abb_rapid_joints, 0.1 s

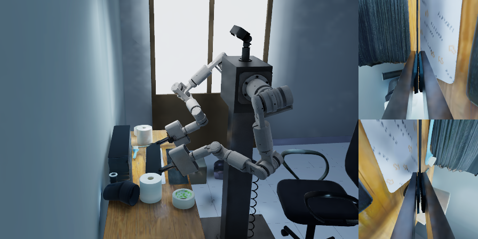R joints -44 85 -15 -95 -12 104 16, 441 -252 54, 85 -20 -49, 50 -1 87, 1. L joints -74 -97 148 -97 64 51 28, 446 105 57, 84 -23 -49, -50 1 -87, 1. Camera 523 1713 928, -10 -93 -34, -99 11 0
T_ROB_R: MoveAbsJ [-43.9,84.8,-15.0,-94.6,-11.6,104.0,16.1], vmax, fine, tool0;
T_ROB_R: g_MoveTo 1.5;
T_ROB_L: MoveAbsJ [-73.7,-97.4,148.0,-97.1,63.9,51.0,27.8], vmax, fine, tool0;
T_ROB_L: g_MoveTo 1.2;

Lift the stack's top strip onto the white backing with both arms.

T_ROB_R: g_MoveTo 0.0;
T_ROB_L: g_MoveTo 0.0;
